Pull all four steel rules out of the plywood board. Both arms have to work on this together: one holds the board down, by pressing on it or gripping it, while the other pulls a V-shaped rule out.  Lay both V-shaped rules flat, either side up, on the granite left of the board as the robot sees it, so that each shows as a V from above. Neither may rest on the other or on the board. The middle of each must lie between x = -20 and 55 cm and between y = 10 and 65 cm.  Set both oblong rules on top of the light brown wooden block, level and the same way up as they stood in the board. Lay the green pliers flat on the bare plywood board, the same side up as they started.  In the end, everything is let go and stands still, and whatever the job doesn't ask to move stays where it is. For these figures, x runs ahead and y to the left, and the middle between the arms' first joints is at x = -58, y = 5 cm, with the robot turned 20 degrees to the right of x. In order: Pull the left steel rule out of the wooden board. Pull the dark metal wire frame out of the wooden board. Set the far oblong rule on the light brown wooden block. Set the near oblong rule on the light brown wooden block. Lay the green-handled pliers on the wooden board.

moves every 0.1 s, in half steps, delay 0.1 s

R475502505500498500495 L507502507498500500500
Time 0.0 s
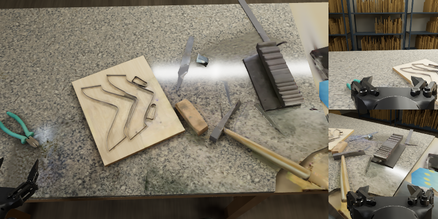C562 R641677326450559563578499563090e643653197 L414674312505526597600499495089e427684159

R448506509498496498495 L514504512494502501500
R403510513498490498488e503472490 L527504524492504503491e440470514
R373512517498486498490e509464493 L532506531490504503491e422460522
R355522514495484495484 L547518537483508504485
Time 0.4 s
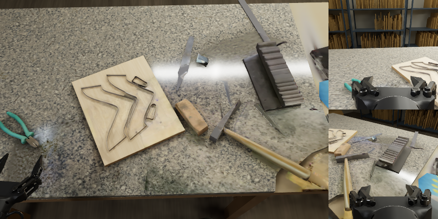C562 R625678329448560561575498566078e643651198 L418676316506532595600499494083e416679164

R348518518497482495489 L552516546481508503490
R346514521497482495484 L558514550479508505485e362400578
R346512521496482497489e530466548 L558520550479508507489e374394598
R344510521498482498484e536454561 L556522550479508507484
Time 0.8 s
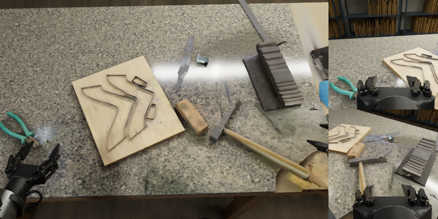C562 R595681335444562554568498573060e647648204 L430680326510546589599501489066e395665179

R346522515495482495489 L551522551479508505489
R345520515497480495484 L549518553479508505484e444440632
R344514517499480496489 L547516553479506507489e461444636
R344512517497480495484e526442637 L553518556477506507484e470434645
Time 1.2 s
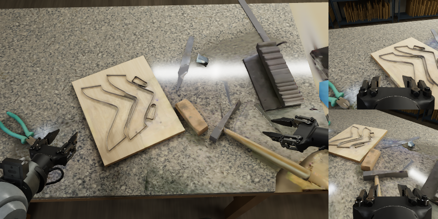C562 R566685339441565547561498579042e652640223 L441684335513558581599500484048e381651202

R344512517497480494489e515428655 L556520562475508509489e478416660
R345520513497480494484 L559522569472508510484e490400674
R343520511497480494488 L558524575470508512489e503386682
R345522511495480493483 L552522576470508514485e518380676
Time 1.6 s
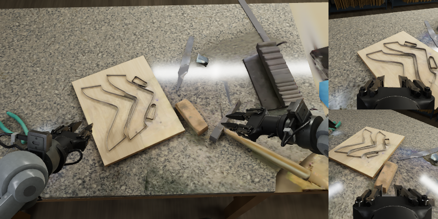C562 R537687344438567540553498585023e652629253 L453688344517568571598497479030e380640226

R345520515497480494489 L543518572474506517490e533380658
R353520514497480494488 L522508560482504514489e535408610
R357520513497482494493 L514508542487502506493
R391514511499486496490 L512508528492500503493
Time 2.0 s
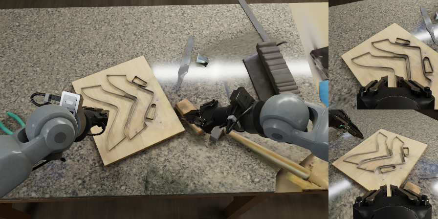C562 R508690348436570532544499590005e640618283 L461692355515580558597501474016e385624250

R421510503500490498494e434462572 L511504520494500503500e519462535
R461506503e463470535 L503502510e512468518
R490502501 L497496508
hold
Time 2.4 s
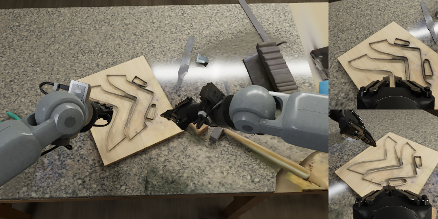C562 R498692349435571529539498592000e630613294 L463693357514582556597501474012e388619255

hold
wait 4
R492520503 L507524509
R485540506 L514548516
R481568503 L516576514
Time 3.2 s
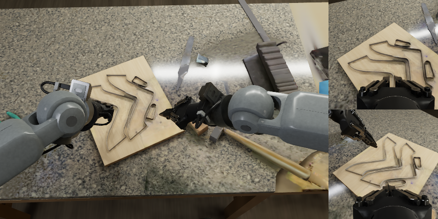C562 R497694350435570530540498592000e628614296 L465696360514581557597501474012e389619258

R479582503e461510537 L514586516e521506535
R488570496e470506528 L507568507e517492526
R499550494 L494540501
R500532498 L494514503
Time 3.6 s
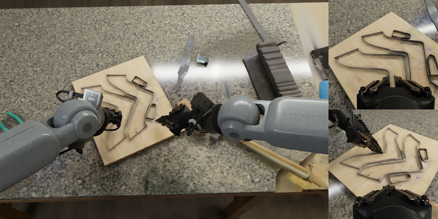C562 R494707351435570529540498592000e623615301 L466708362514581556597501474012e392621263

R500528498 L498508498
R500516498 L502504498500500500487e505478505
R500510498 L500504498500500500487e505478505
R503510496 L498500500500500500494
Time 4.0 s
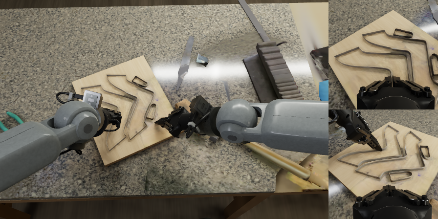C562 R493709351435570530540498592000e623617302 L466710362514582556597501475002e393619263

R505510497
R505510497
R505508497
R505508497 L502494500
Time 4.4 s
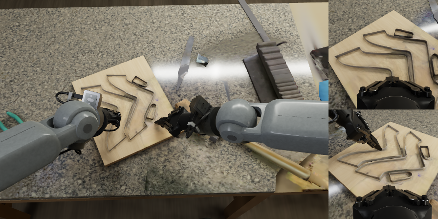C562 R493709351435570530540498592000e622617302 L466710362514582556597501475002e393619263

R505508497 L503486505
R505508497 L503478505
R505508497 L503472506e510460503
R505508497 L501468504e510452501
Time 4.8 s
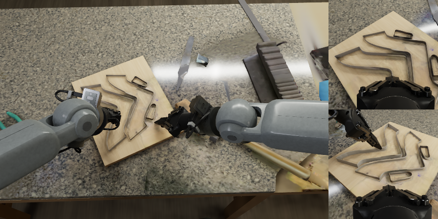C562 R493709351435570530540498592000e622617302 L466707362514582555597500475002e393616263

R505508497 L502466502
R505498497 L498470498
R505488497 L496474497
R503490496 L496480501e505474497
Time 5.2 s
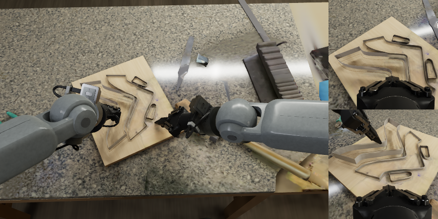C562 R494709351436571529540498592000e623616302 L467701361515582555597500475002e394610263

R498490500 L495490503e506478501
R496492501 L496498501
R496492501
R496490501
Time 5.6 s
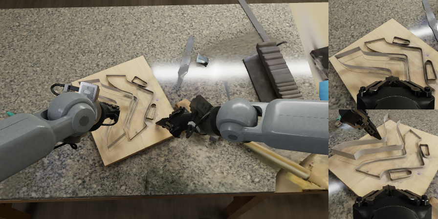C562 R494709350436571529540498592000e623616302 L466700362514582556597500475002e394608262

R496490501
R496492501
R498494500
R498496500
hold
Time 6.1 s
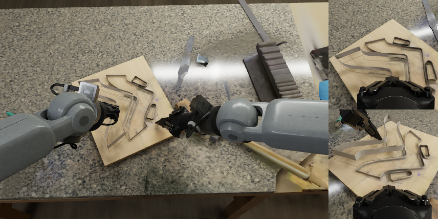C562 R494708350436571529540498592000e623616302 L466700362514582556597501475002e393608261

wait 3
L480500485500504500498
L458500470500508500498
L419502446500514502498
L399502430500520502498e443500385
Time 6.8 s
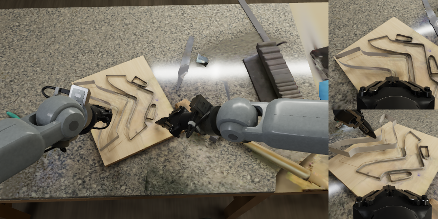C562 R494708350436571529540498592000e623616302 L458700356518581555595501467002e388608251

L384502421500518500498e446506367
L384502417498520500498
L392508423498518500498
L398510434500516500498
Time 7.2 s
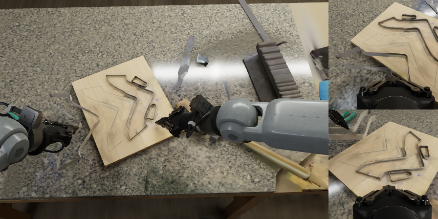C562 R494708350436571529540498592000e623616302 L435700339526582552588501453002e379611228

L437534461500508498498
L471556488
L495552493
L495538495e504488517
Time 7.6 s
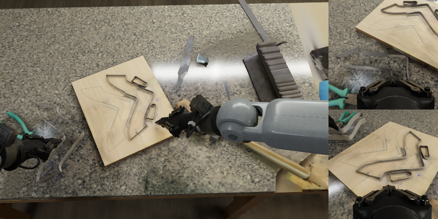C562 R494708350436571529540498592000e623616302 L427708334529581551586500449002e377614219

L496518499500500502514e504480515
L494508499498500502511
L494500501500498502508
L496502499
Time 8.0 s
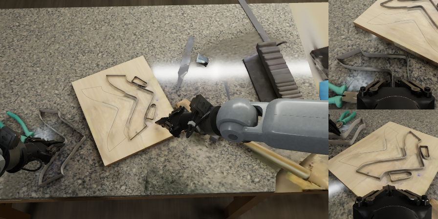C562 R494708350436571529540498592000e623616302 L427710335529581551586501449011e378612221

hold
L500504498
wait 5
L500474500
L502446500
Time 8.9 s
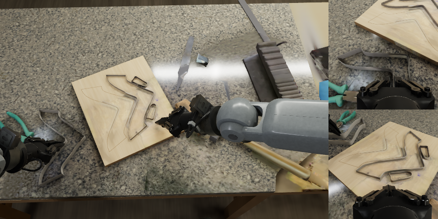C562 R494708350436571529540498592000e623616302 L426710333528582550587501450011e378611223

L544434530502496498500
L585440554502492498500
L618464567502492500500
L626488570502488500500e545454629
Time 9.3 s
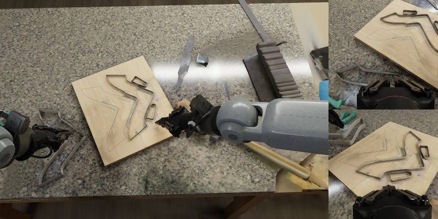C562 R494708350436571529540498592000e623616302 L440699344525581553590501456011e382606233

L632498569500488500500e560460637
L628496570500488502500
L619494573502488502500
L617492573502488500500
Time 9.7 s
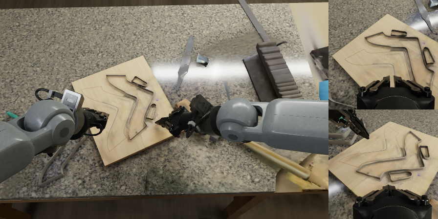C562 R494708350436571529540498592000e623616302 L467699357519582554594501466011e394600258

L587494556500490500500
L559494542502494500500
L523494525
L507496509
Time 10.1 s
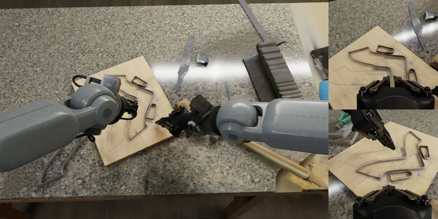C562 R494708350436571529540498592000e623616302 L481698365516582555595501470011e405599271

L497498506
L497498506
L497498504
hold
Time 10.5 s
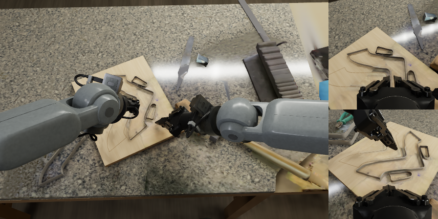C562 R494708350436571529540498592000e623616302 L480698366516582556595501470011e405600273

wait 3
R500504500 L503516510
R500506500 L503534519
R502510500 L506552517
R502512500 L502556514
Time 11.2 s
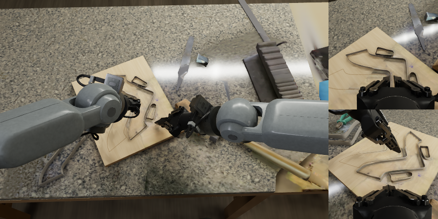C562 R494708350435570529540498592000e623616302 L481703369516581556596501470011e407602275

R504512503 L501544506
R504512503 L500530500
R504510503 L500514500498500500488
R504510499 L502506498498500500488
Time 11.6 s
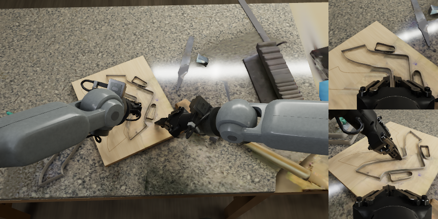C562 R493709351435570529540498592000e623617302 L481710370516581556596501471005e408606277

R504510499 L502500500500500500495
R504510499
R504510499
R504510499
R504508499 L502494502
R506508499 L501486504
R506508499 L501478504
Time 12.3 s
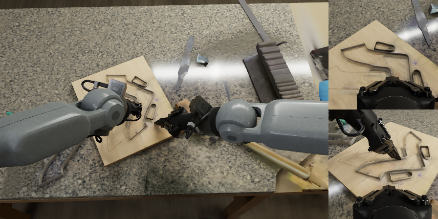C562 R493709351435570529540498592000e622617302 L481710370516582555596501471002e409605277

R504508499 L501472506e506474497
R504508499 L501468504e507470495
R504508499 L500468502
R504498499 L500466500
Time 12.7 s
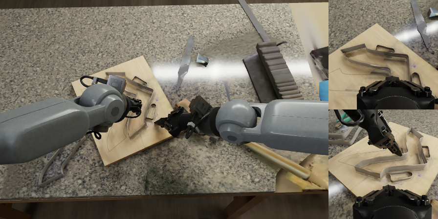C562 R493709351435570529539498592000e622616302 L481704370516582556596501471002e409601276

R504490499 L501470496
R504490499 L500478498
R500490500 L500490498
R498492502
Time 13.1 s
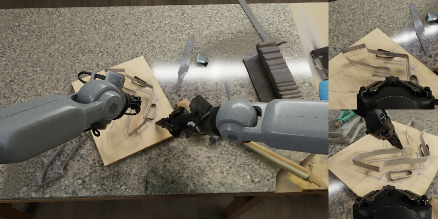C562 R494709350436571529540498592000e623616302 L481701370516582556596501471002e409599275

R498492502
R498492502
R498492502
R498494500
hold
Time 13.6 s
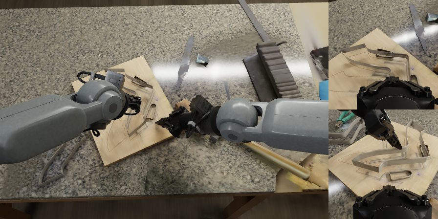C562 R494708350436571529540498592000e623616302 L481700370516582556596501471002e408599275

hold
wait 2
L475500507
L450500513500498500498
R500492500 L403500529500492500498
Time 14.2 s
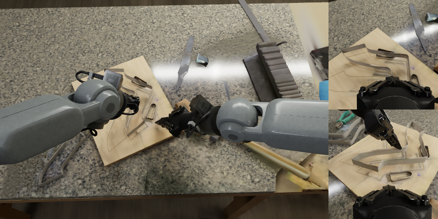C562 R494708350436571529540498592000e623616301 L477700370516582556596501471002e406600273

R500482500 L378500538500492500498
R500468502 L355500545502492500498
R500458502 L353500542502492500498
R496454518498500498514 L351500542500490502498
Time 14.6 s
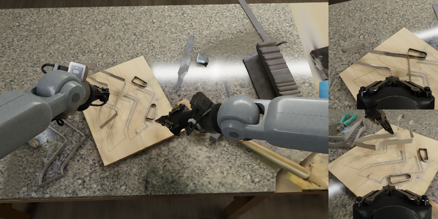C562 R494702350436571529540499592000e623614301 L451700378515581556597500474002e400601267

R490454531499502496507 L353500542500490502498e491498489
R482468558501504494508 L351500544500492500499e497500495
R475486567499504492500e439460536 L345500543502492502498
R474498573497504492510e428456539 L343500543502490502498
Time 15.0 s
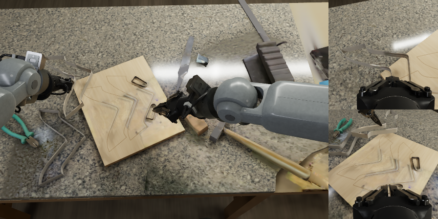C562 R491697359439574529542500591009e618609304 L422699386512581557598501478002e398603265

R474498575497504490508 L347506540500490502498
R476500575497506490512 L355508539500490502498
R472498575497506490509 L366510536500492502498
R473500567497504492512e420468527 L412536522500494502498
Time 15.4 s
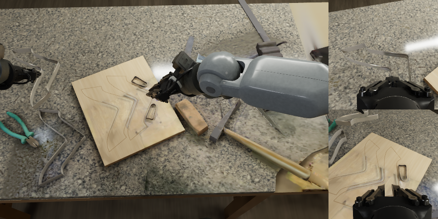C562 R487696374446579529546499589022e604603310 L395701393510582557598500482002e399608269

R473498563499504494508e418464521 L454560510
R482500556499504490508 L492558499
R484500546499502492505 L498536498
R485500532499502496505 L498514502500500500514e511498510
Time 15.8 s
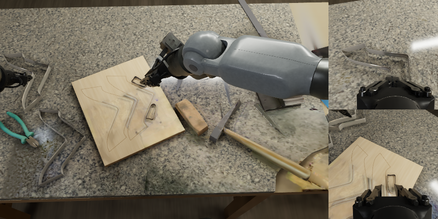C562 R483695385449581529548499588032e592598314 L390710395508582557599501484002e401614273

R493504521e455474502 L500508502500500500511e511492510
R495504509e468474500 L498504500500500502508
R503502506503498494500
hold
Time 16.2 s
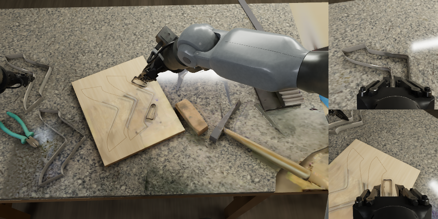C562 R481695388450582529549499587035e586596314 L390711395509581557599500485011e402614274

hold
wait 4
L500478500
L500454500
L538442487502502500500
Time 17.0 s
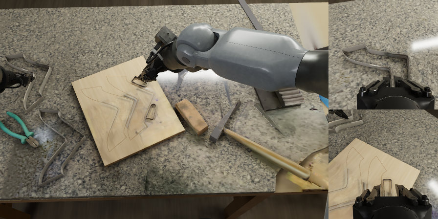C562 R482696388451582529549499587035e585595314 L390707395508582557599501485011e402611272

Re481474493 L580448473500504500500
Re475470493 L625474459498508498500
L639492455500508498500
L645504447498508498500
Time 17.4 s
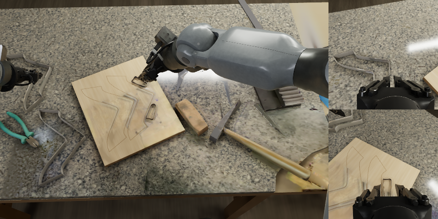C562 R482696388451582529548498588035e583592314 L408700388508581558599502484011e399601266

L644502449498510498500e502466486
Re479476493 L642496451500510498495e509468495
Re477474493 L636500448498508500495
L638502448498508500500
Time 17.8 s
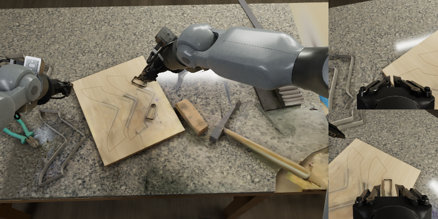C562 R482696388451582529548498587035e582591313 L435700378511581557598501480006e400596264

L640498453500510500500
R491518505 L636498452500510498500
R483534508 L632498451498508498500
R483554506e466522513 L599520471498506500495
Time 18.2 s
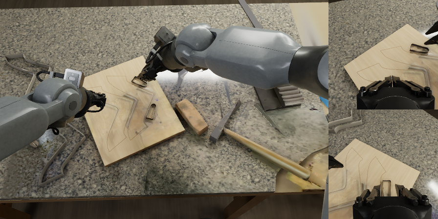C562 R480698389451582529548498587035e579592314 L462700369514582556597501476004e403594267

R485560504e468528514 L570540493500506500495e521530537
R494548501 L530552502e510540532
R498532498 L513546510
R500514500500500500475 L502532512
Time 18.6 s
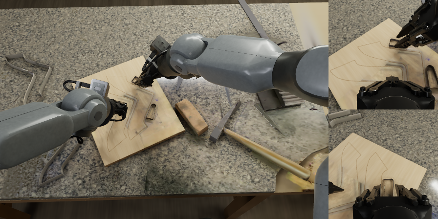C562 R478707390451582529549499587035e575596316 L471709369515582556596501473000e407597273

R502506500500500500475 L501526504
R499496504500500500483 L500514502
R496488501500500500488 L499512496
R496480501500500500488 L499512494
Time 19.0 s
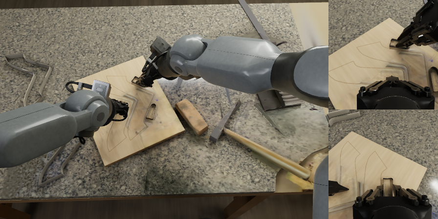C562 R478707390451583528549499587023e575596316 L471710370515581557596501473000e408599274

R496472501500500500488 L499512494
R496462501 L499512494
R496460501 L499512494
R500462498 L499502494
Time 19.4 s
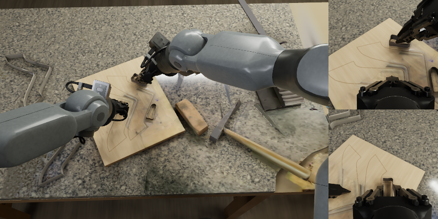C562 R478702390452583528549498587023e575594315 L471710370515581557596501473000e408599274

R502462498 L499492494
R502476498 L499494494
R500490500 L500494500
L500496502
